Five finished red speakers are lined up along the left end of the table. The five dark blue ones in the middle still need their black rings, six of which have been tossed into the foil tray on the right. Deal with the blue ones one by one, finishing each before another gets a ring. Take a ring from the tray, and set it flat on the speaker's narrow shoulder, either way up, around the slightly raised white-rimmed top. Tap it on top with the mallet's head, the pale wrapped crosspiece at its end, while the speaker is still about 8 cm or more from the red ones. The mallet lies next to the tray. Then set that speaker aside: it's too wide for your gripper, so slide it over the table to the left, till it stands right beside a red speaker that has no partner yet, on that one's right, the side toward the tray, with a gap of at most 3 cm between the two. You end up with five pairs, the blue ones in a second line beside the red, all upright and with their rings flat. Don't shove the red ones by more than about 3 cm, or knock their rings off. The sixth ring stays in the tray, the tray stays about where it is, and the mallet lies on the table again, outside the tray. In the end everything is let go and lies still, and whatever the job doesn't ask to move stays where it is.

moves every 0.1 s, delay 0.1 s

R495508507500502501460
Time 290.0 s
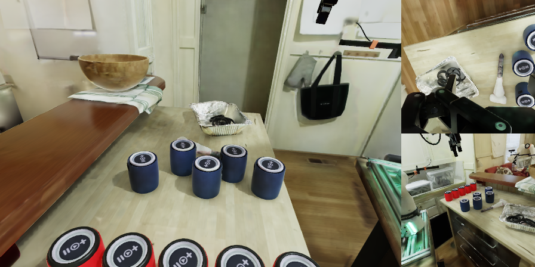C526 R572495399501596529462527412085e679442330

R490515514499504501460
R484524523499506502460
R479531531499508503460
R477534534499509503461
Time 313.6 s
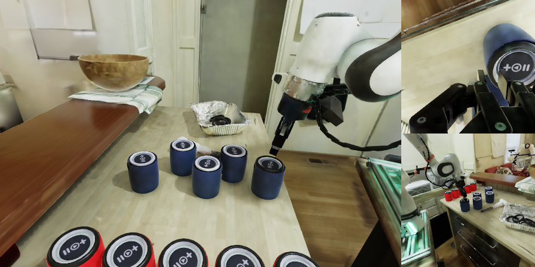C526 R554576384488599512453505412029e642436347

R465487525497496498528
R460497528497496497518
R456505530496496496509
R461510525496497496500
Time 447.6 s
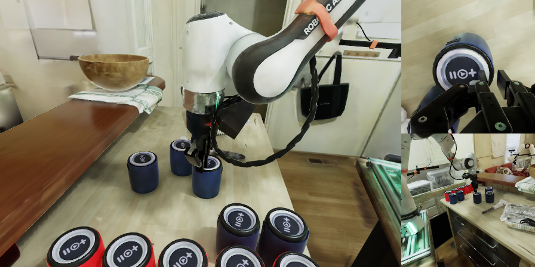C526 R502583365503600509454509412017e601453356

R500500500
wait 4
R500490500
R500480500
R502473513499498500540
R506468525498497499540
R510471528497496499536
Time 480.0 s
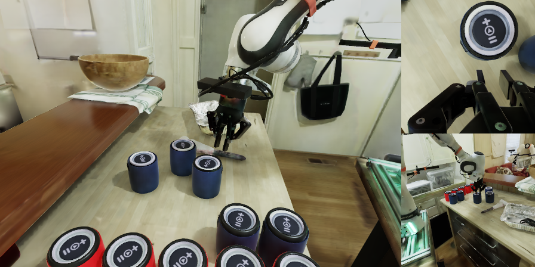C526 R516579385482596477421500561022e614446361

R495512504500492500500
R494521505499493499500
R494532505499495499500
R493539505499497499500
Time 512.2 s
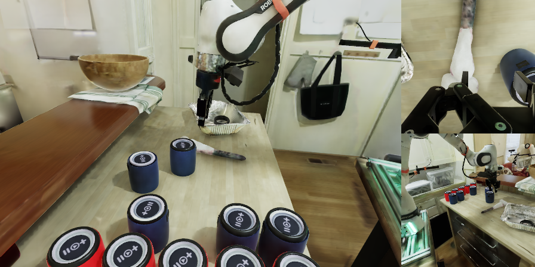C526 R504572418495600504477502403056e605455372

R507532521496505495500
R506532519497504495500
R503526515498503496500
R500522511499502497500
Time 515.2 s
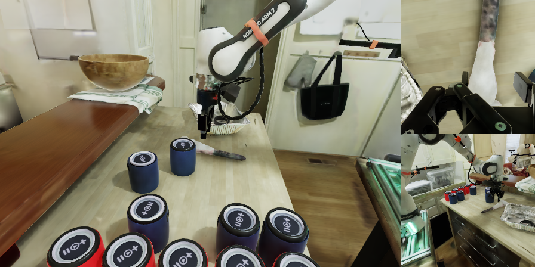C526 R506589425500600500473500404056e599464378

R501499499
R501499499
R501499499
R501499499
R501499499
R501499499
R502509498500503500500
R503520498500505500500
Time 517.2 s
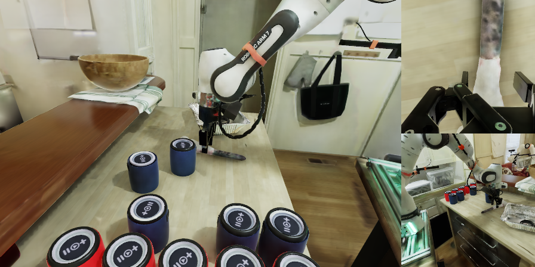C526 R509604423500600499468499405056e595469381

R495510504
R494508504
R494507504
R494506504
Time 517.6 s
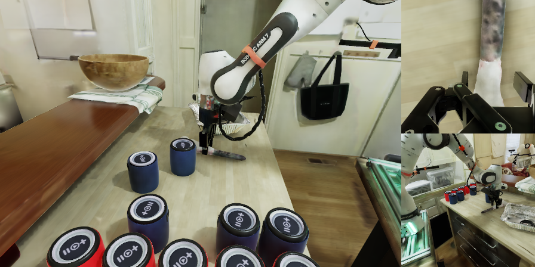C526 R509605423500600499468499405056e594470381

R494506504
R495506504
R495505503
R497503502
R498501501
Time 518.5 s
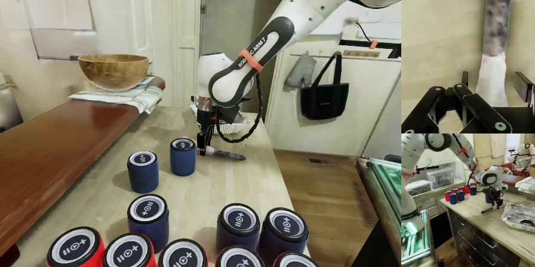C526 R507607425500600500468500405056e593472382

R502499499
R502499499
R502499499
R502499499
R502499499
R502499499
R502499499
R502499499
R502499499
R502499499
R502499499
R502499499500500499460
R502499499500500499460
R502499499500500499460
R502499499500500500460
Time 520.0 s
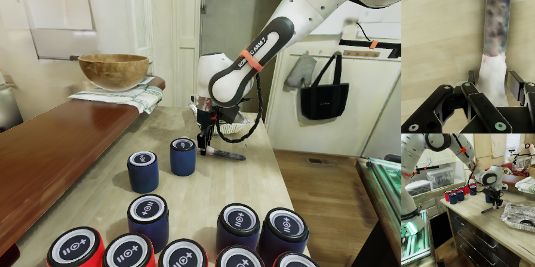C526 R507607424500600500468500405037e593472382

R502499499500500500463
R502499499500500500463
R502499499500500500463
hold
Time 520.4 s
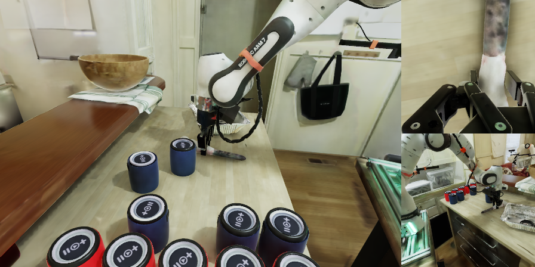C526 R507607424500600500468500405037e593472381

hold
hold
hold
R500486500
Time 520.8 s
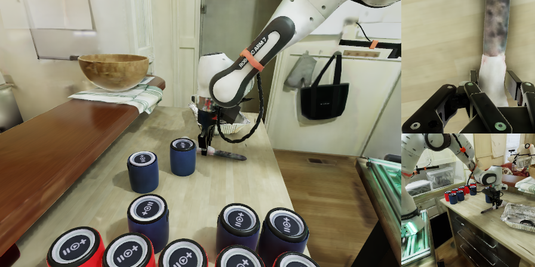C526 R508607424500600500468500405037e594471381

R501473499
R501449499499500498490
R502429499498500495490
R501414499498500494490
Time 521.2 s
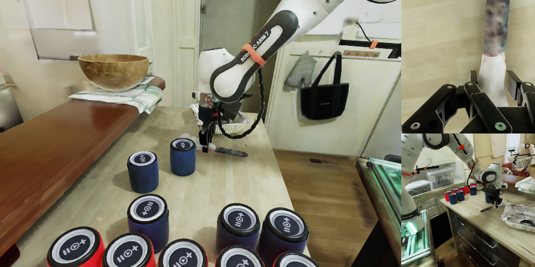C526 R509599424503600499468500405037e596467379

R498408499497500493490
R497413487497500492490
R498422475496501491490
R498450463496501492490
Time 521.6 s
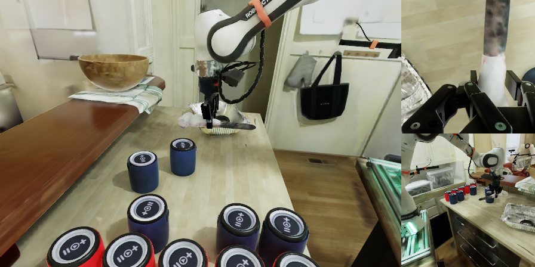C526 R512573422512599497468501405037e602459374

R498474455496500493490
R499492452496500494490
R499501463497500496490
R501504463497500497490
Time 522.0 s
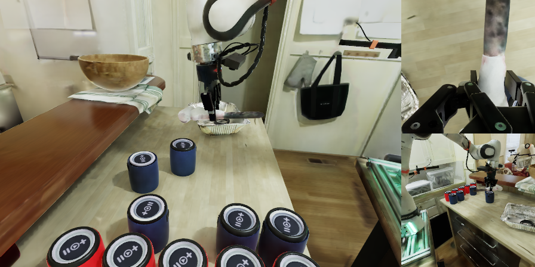C526 R513567408520598495468502405037e604455370

R503503465497500497490
R504501464497500497490
R503499466497500498490
R501497472
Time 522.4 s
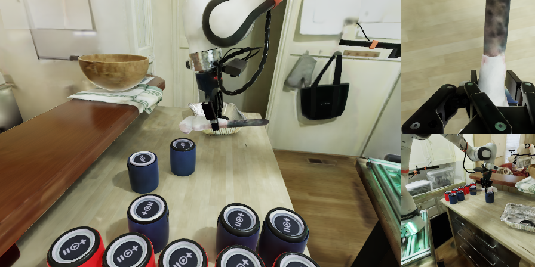C526 R515569399524597494469502405037e603455368

R500496477498501500490
R499495481
R498495483498501500490
R497496484
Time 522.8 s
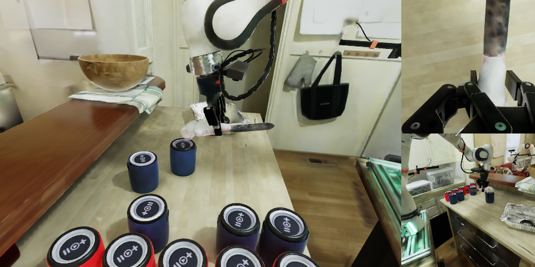C526 R517570393526596494468502405037e604454366

R496496485
R496496486497501500490
R496496486
R495495487
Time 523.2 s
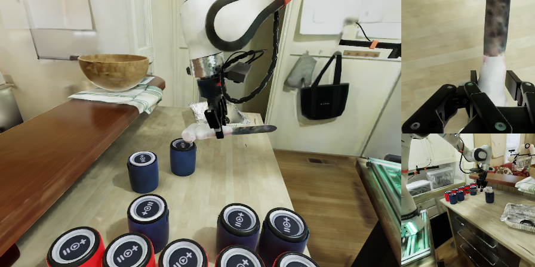C526 R518571391527596493468503405037e604454365

R494495489497500501490
R494494491497500501490
R494493493497501501490
R494493494497501502490
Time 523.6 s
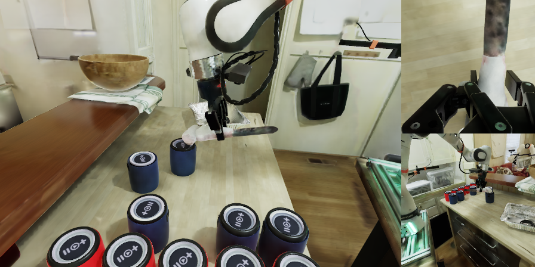C526 R518571389528596493469503405037e604453365

R493493494497501502490
R493493494497501502490
R494494496
R495496498
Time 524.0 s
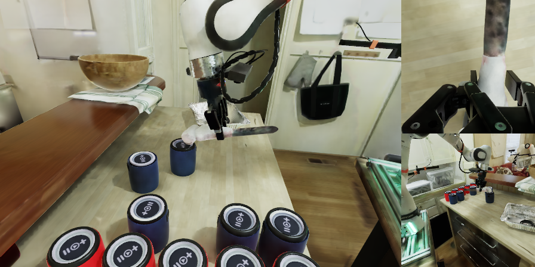C526 R517570388527596492468501405037e604453365

R496498500
R497500501
R498501502
R498501501
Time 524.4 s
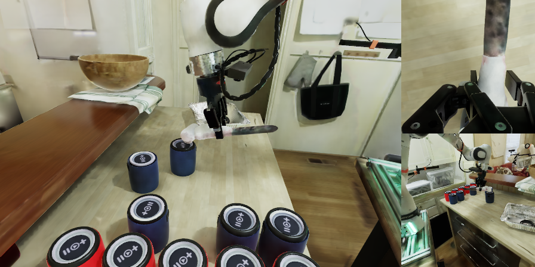C526 R517569388526596491467500406037e604453365

R498501501
R498502500
R498502500
R498502500
R498503500
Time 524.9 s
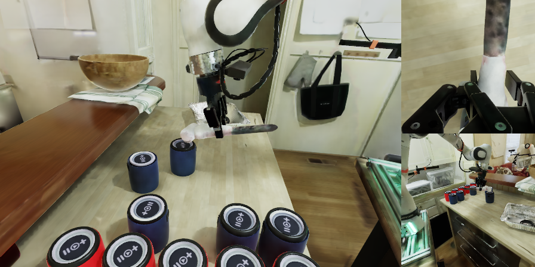C526 R516569388526596491467500405037e604453365

R498503501
R499502501
hold
hold
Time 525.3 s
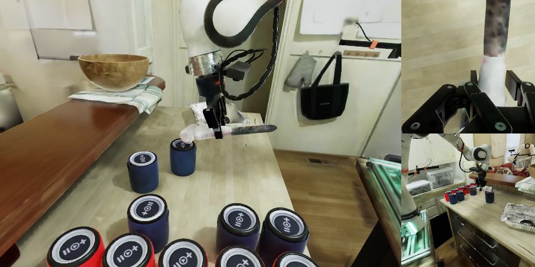C526 R516569388526596490468499405037e604453365

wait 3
R501503500
R501506500
R501508500
R500510500
R500511500
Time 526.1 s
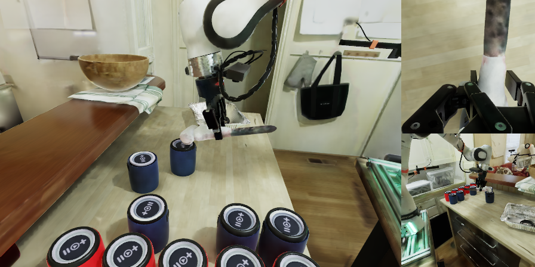C526 R516571388527596490468499405037e603454365

R499511501
R498511501
R497512502
R497511502
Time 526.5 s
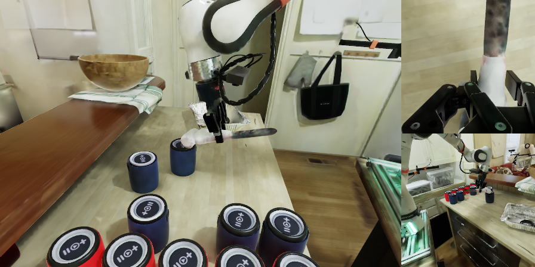C526 R517573387528595490468499405037e602455366

R497512502
R497513502
R497512502
R497513502
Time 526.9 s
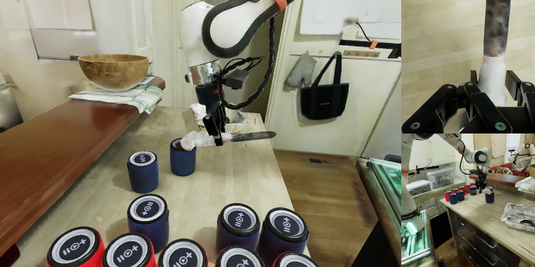C526 R517575387528595489468499405037e602456366

R497516502502500502490
R497517502
R498519502502500502490
R497520503502500502490
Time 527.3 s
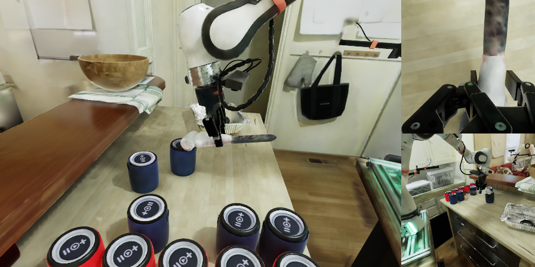C526 R517576387528595489468499405037e601456366

R500500500500500500490
R500500500
hold
hold
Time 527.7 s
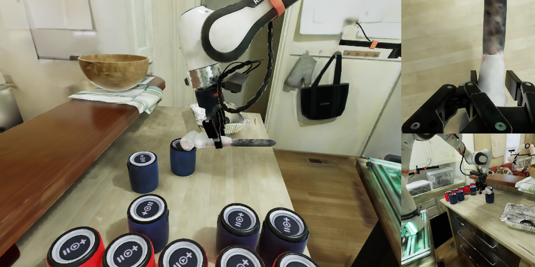C526 R517577387528595489468499405037e601456366

R501482500
R501465500
R501466500
R502472499
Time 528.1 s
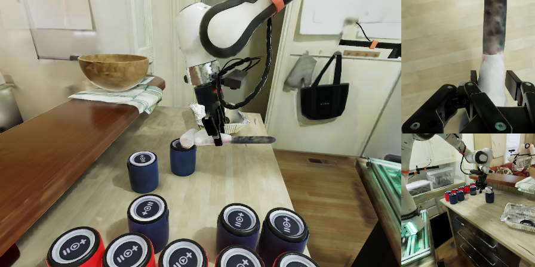C526 R516572388529595489468499405037e601456366

R503484498
R505493498
R505497498
R504498498
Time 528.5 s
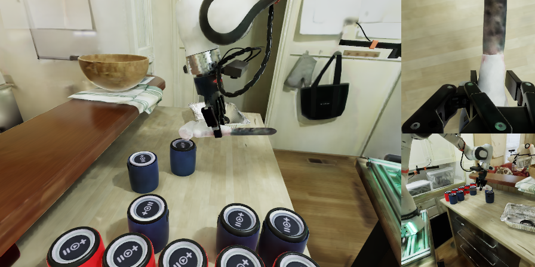C526 R516568387529595489468499405037e603454365

R504498498
R504498498
R504498498
R504498498
R503499499
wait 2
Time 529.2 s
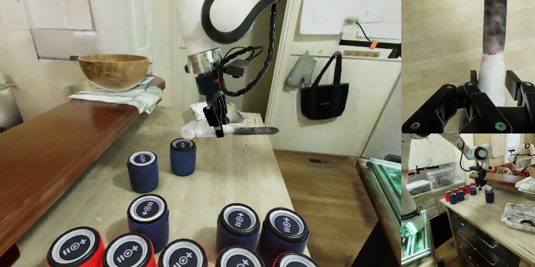C526 R517568387529595489468499405037e604454365

R498501501
R497501501
R497501501
R497501501
R497501501
R497501501
R498501501
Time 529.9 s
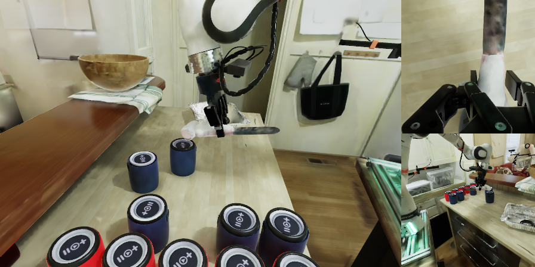C526 R517567387529595489468499405037e604453365

R498501501
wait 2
R497500511501500502490
R494500521502499504490
R491498535503499507490
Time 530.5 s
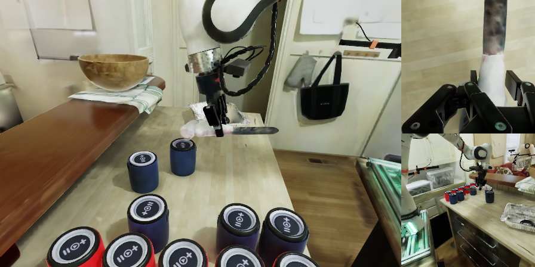C526 R516567388527596489467499405037e604453366

R491497545503498509490
R491497548504497509490
R491496549504497509490
R491495549505497509490
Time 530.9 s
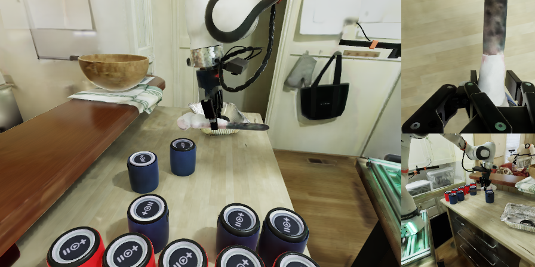C526 R513567401517598492468498405037e605453368

R490495547505497509490
R489501547505496510490
R489508546506496510490
R489513543505496510490
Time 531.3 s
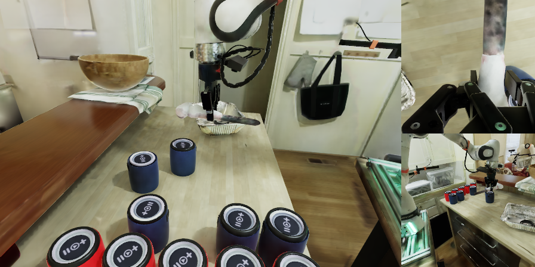C526 R510566415506600496469498405037e606454371

R493529531504497506490
R495541521502497503490
R496548512
R496553507
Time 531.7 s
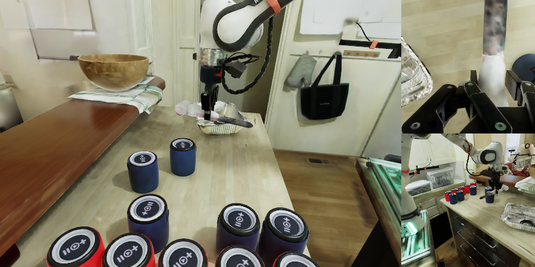C526 R508574423500600499470499404037e605457375

R496554505
R497552504
R498549504
R499545504502498499490
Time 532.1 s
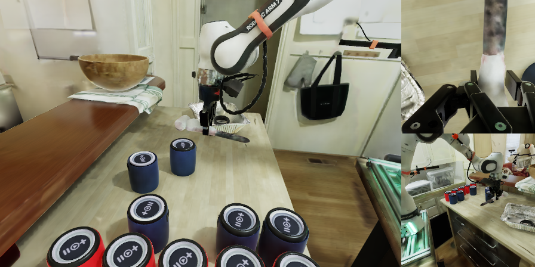C526 R508589423500600498470498405037e600462378

R499539504502498499490
R498533504502498499490
R498526504502498499490
R497521504502497499490
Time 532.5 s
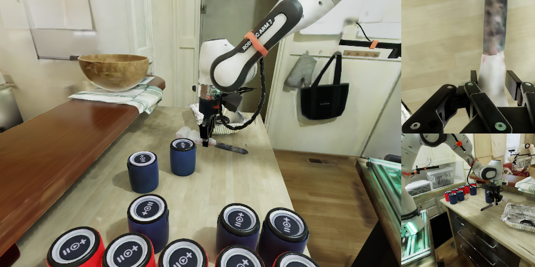C526 R508599423499600497470497405037e597467380

R497517505503497499490
R496515505503497499490
R496515505502498499490
R496515504502498499490
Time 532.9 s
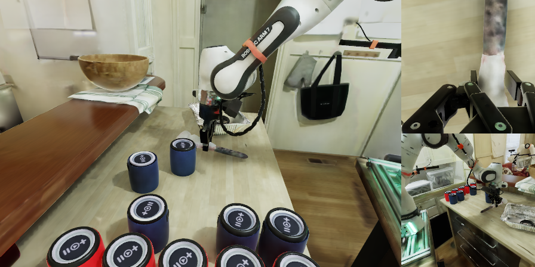C526 R509602423499600498470498404037e596469381

R496515504502498499490
R496514505502498499490
R496512505502498499490
R495509505502498499490
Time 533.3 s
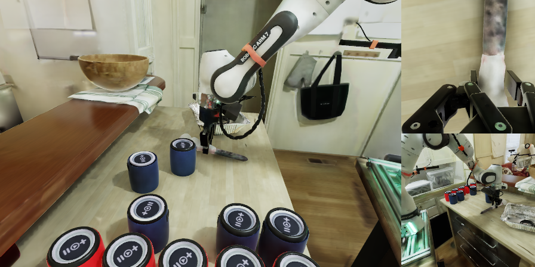C526 R509605423499600498470497405037e595470381

R496507505502498499490
R496506505502498499490
R496506504502498499490
R496506504502498499490
R496505503502498499490
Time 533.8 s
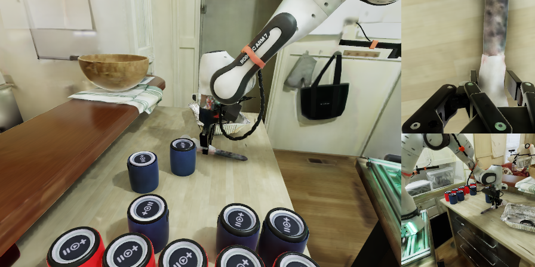C526 R508605424499600498471498404037e594471382

R497504502
R498502501
hold
hold
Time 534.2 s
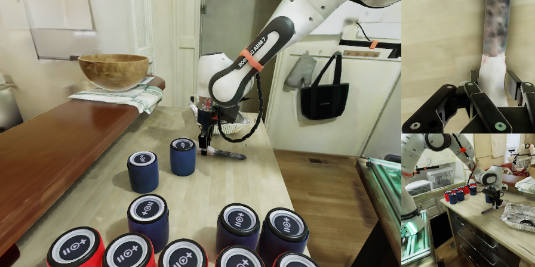C526 R507607424500600500473500404037e593472382

hold
hold
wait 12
R502500500500500499520
R502500500500500499520
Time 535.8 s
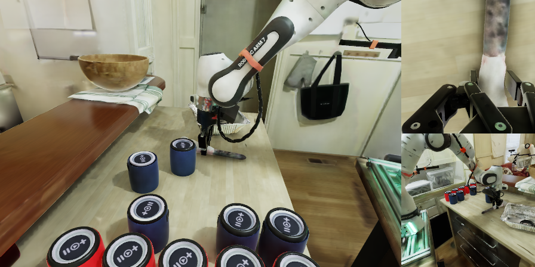C526 R507607424500600500472500404037e593472382

R502500500500500499520
R502500499500500500511
hold
hold
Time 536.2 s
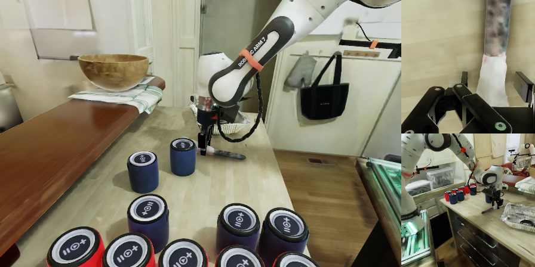C526 R507606425500600500472500404056e594471381

R501501499
R501501499
R501501499
R501501499
R501501499
R501500499
R501487499
R500474499
R500451499
R501433498
R502430497498506499466
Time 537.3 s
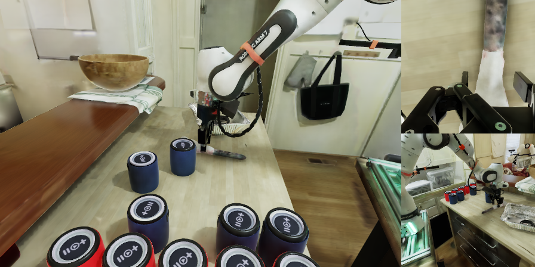C526 R507598426500600500472501404056e596468380

R503435495496512498466
R501449493495519497470
R497461493493523497481
R489472493493526496490
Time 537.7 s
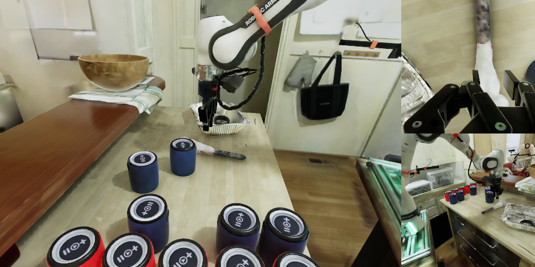C526 R509579425504600498458500409023e601460376

R482478493493527496500
R475484491493527496500
R468489489493527497500
R461497487493527497500
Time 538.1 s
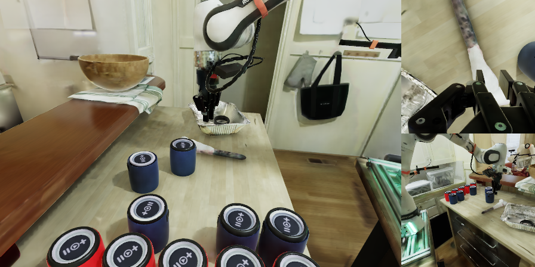C526 R507571422507599491435498424022e601460376

R456504486493527496500
R453508486492527496500
R451509486492527496500
R460510492494519498500
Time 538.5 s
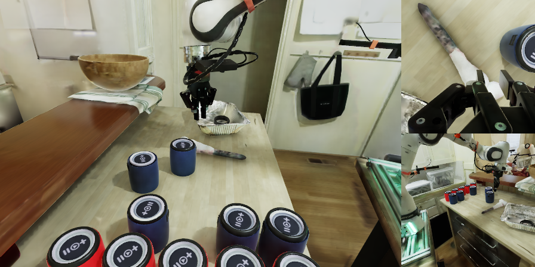C526 R498570416508598483417498444022e596466376

R463512493495519498500
R466513494494519498500
R471511494495517498500
R474514495495516498500
